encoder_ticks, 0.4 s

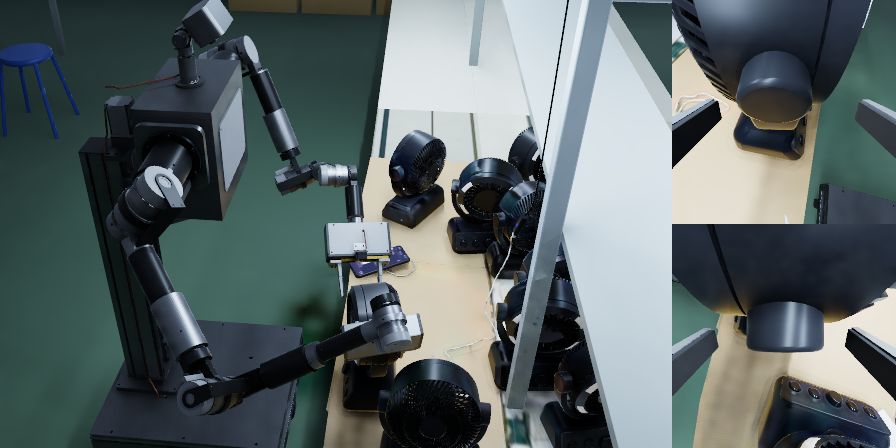R joints 140 -48 -103 -79 77 120 -86, 476 -436 181, -3 45 -89, 97 23 9, 81. L joints -115 -107 154 -93 -23 64 2, 423 -222 179, 15 -80 -59, -97 -22 6, 82. Camera 501 -1561 1284, -8 82 -56, 99 10 0
3642,1506,875,1153,2923,3408,1072,81,744,834,3805,989,1786,2772,2075,82

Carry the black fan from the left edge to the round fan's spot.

3669,1508,879,1156,2930,3435,1086,82,730,835,3799,957,1780,2808,2057,82
